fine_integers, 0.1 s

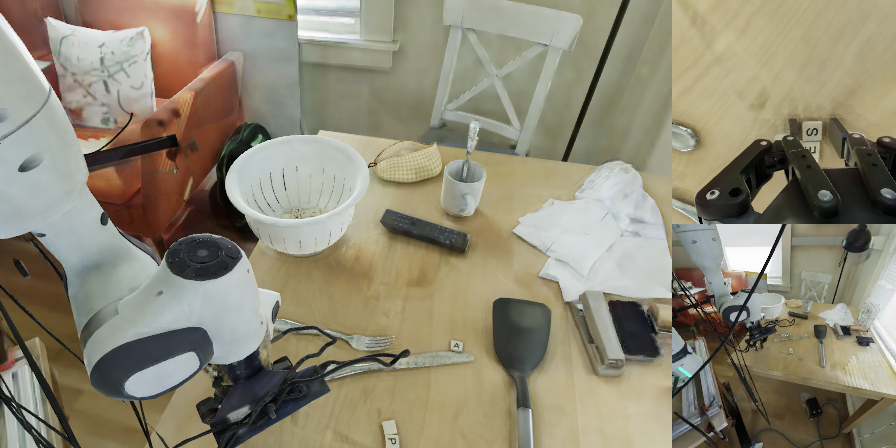R 358 -47 14, -1 -1 -100, -100 -1 1, 34. Camera 318 -369 680, 36 63 -69, 85 -53 -3
35786,-4704,1366,22205,-22092,32,3414

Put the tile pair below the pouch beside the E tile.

35832,-4378,5247,22199,-22092,18,3771
